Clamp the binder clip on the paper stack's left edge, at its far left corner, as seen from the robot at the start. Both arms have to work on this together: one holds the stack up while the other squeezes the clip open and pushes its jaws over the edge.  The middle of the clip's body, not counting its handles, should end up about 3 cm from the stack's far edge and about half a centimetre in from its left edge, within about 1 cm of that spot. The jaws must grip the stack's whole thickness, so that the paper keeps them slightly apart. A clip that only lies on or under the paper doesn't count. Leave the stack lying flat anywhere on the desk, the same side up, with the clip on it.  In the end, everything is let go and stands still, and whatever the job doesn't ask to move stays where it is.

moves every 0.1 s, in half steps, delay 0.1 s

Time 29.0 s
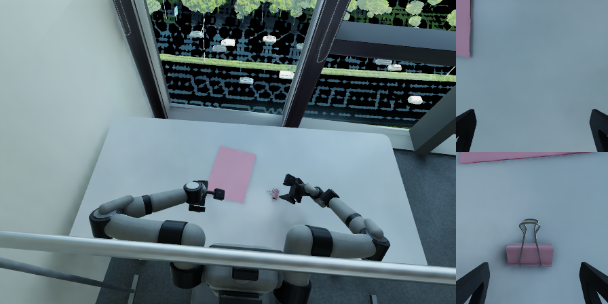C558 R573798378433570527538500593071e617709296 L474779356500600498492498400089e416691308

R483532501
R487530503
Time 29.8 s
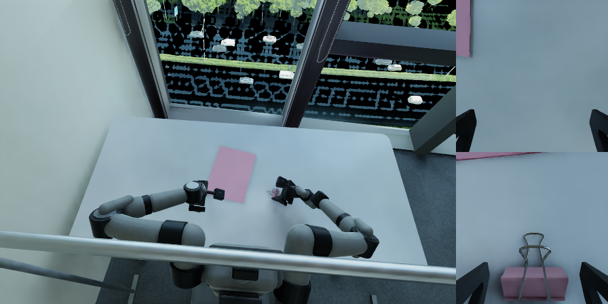C558 R565808379433569528538500592071e614718300 L474779356500600498492498400089e416691308

R501514498
R502514499
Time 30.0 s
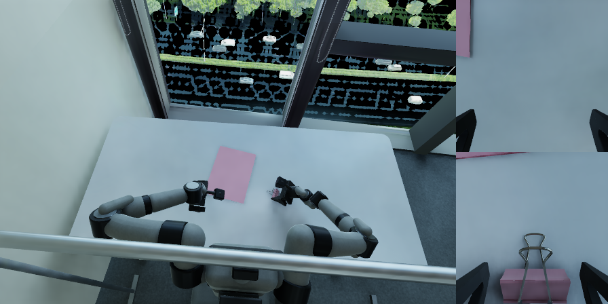C558 R565809379434569527538500592071e613718300 L474779356500600498492498400089e416691308

R502514499
R501508498
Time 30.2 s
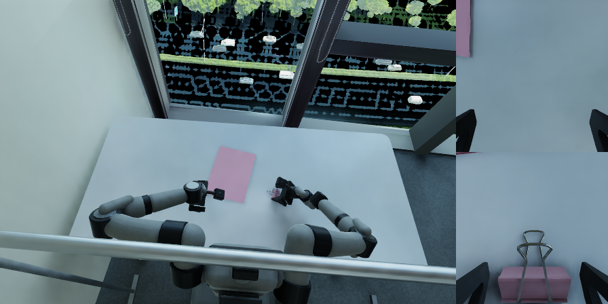C558 R565810379434570527539500592071e613719300 L474779356500600498492498400089e416691308

R499504498
hold
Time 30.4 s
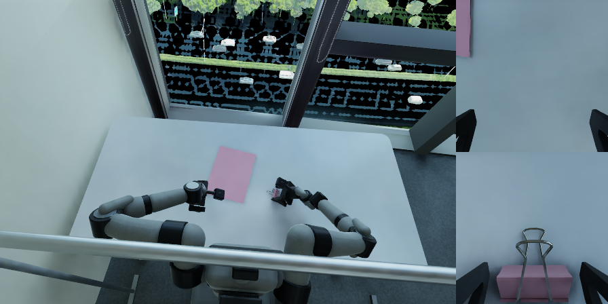C558 R566811379434570527539501592071e613720300 L474779356500600498492498400089e416691308

hold
R499502498500500500470
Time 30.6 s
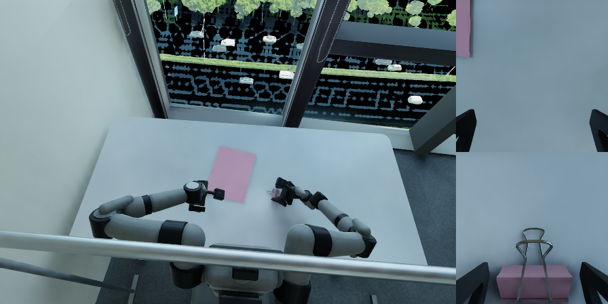C558 R566811379434570527539501592071e613720300 L474779356500600498492498400089e416691308

R498500499500500500470
R500500500500500500482
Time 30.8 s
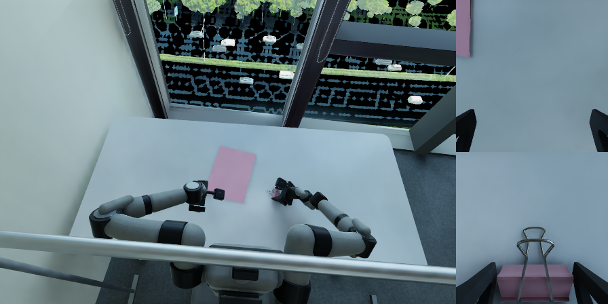C558 R566811379434570527539500592055e613720300 L474779356500600498492498400089e416691308

R502500501500500500492
R500500500500500500492
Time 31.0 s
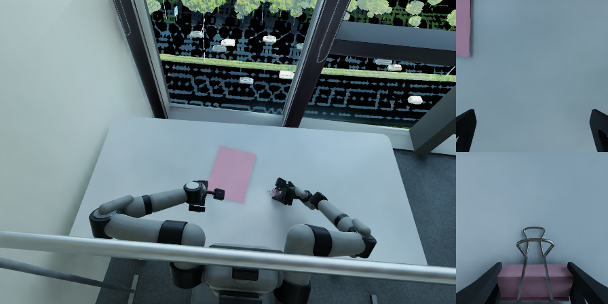C558 R566811379434570528539500592050e613720300 L474779356500600498492498400089e416691308

R498500499500500500492
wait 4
R500482500 L512500510497490487500
R500462500 L526502520495480474500
R495448505 L528504527494476469500
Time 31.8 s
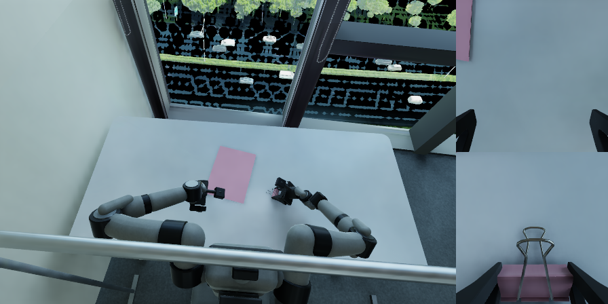C558 R565810379434570527538500592050e613719300 L477778357506600497497497400089e416692308

R493448509 L526510518492476469500e498506501
R481462507506500500490 L528508520492476469500e499502502
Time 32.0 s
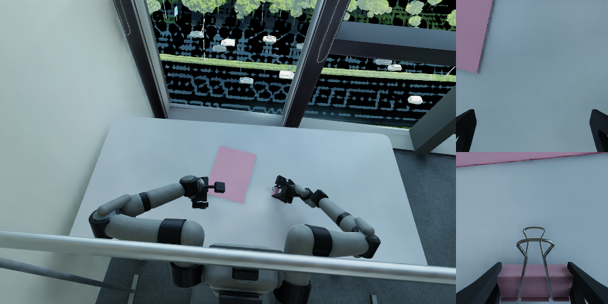C558 R565806380434570527538500592050e614716299 L479778359515599496503495400089e415694309

R477474506510500501490 L527502530496476470500
R474482505514500502490 L528500533496476470494
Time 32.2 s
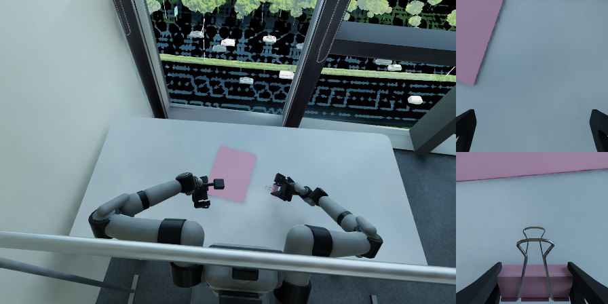C558 R563801381434569529539498592050e615714299 L482780360526596494511491401089e415694309

R472482504515500500490 L528504527494476469494
R464482509516498501490 L527506522492476469495
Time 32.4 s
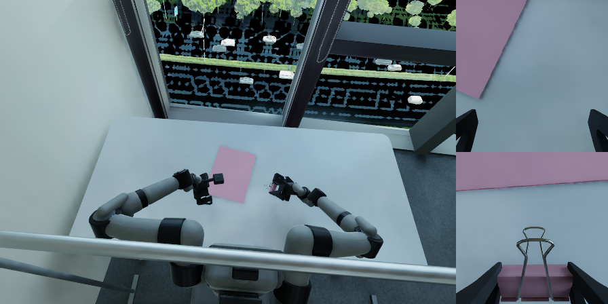C558 R560799382434567534539493592050e615713299 L486779364540592496519487403085e414696309

R462484508516498501490 L528504527495476467500
R462484510516498502490 L528506527494476469500
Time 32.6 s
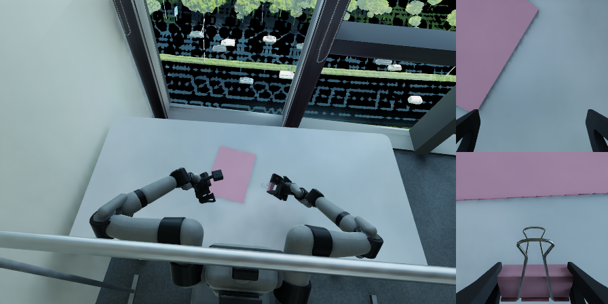C558 R557798382434566536539489591050e615713299 L489779366548588497524483404083e414697309

R450482507515498504490 L528506527494476469500
R452484507516498502490 L527504529494476469500
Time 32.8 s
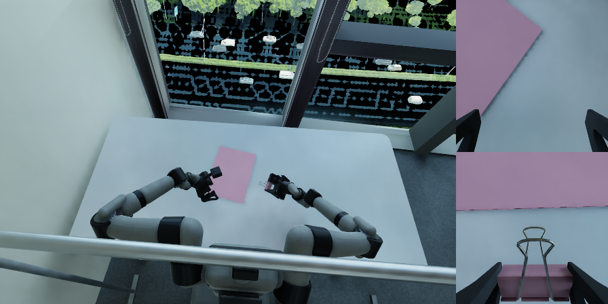C558 R554796384435563541539482590050e614714299 L492779369560580500531477408082e414700309

R454484508516498502490 L530502527495476467500
R456484508516498502490 L527504529494474469495
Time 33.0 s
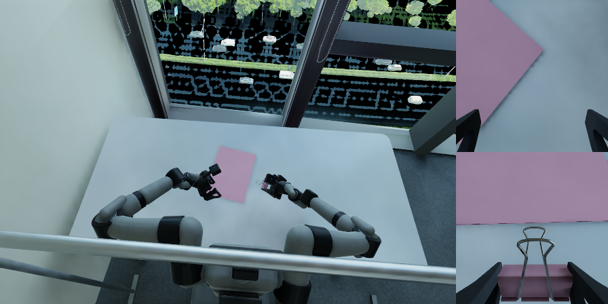C558 R550795385434561545539477589050e614715299 L495779371568573503535471411082e414703309

R452484507516498502490 L528504527492474469495
R452484507516498502490 L529502529492476469495
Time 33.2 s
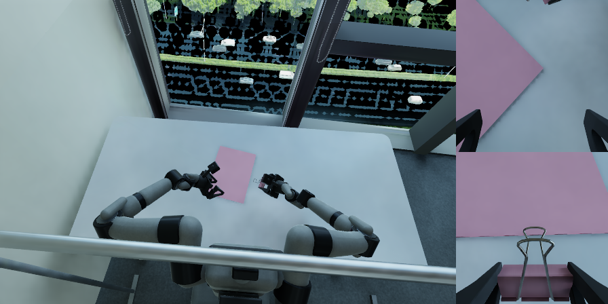C558 R547794386434559547539473588050e614716300 L498779373574567507539466414080e414705309

R452484507516498502490 L529502529495476467500
R455484506514498502490 L529504529495474467500
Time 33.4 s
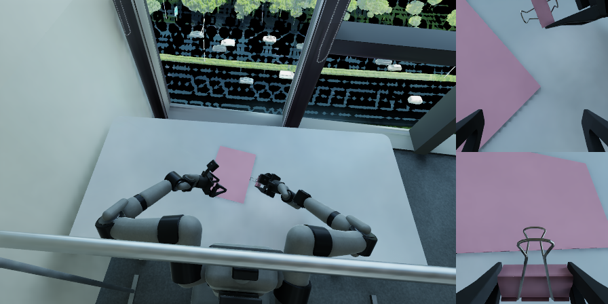C558 R543792387434556550539468586050e613717301 L501779376580559511541459419077e414708310

R455484506514498502490 L528506527492474469500
R470490504508498500490 L516504517495484482500e505518504
